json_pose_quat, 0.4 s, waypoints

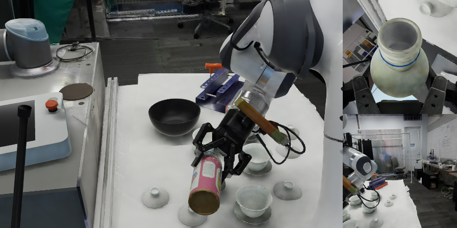R 394 177 138, -71 53 -47, -15 -77 -62, 66. Camera -253 203 732, 83 6 -55, 5 -100 -4
{"arm": {"position": [0.394, 0.177, 0.138], "rotation": [0.336, -0.856, -0.063, 0.387], "gripper": 0.066}}

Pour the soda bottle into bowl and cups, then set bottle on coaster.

{"arm": {"position": [0.398, 0.176, 0.136], "rotation": [0.337, -0.854, -0.065, 0.392], "gripper": 0.026}}
